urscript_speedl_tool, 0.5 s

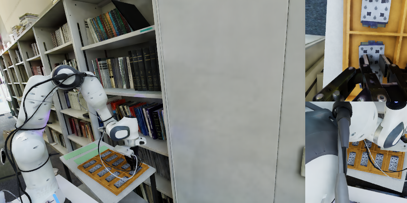R -197 647 884, -7 99 -10, -81 0 59, 24. Camera 643, -3 25 97, 99 12 0

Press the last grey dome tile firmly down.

speedl(in_tool([0.012, 0.008, -0.112, 0.00, 0.00, 0.00]), a=5)
rq_move(71)
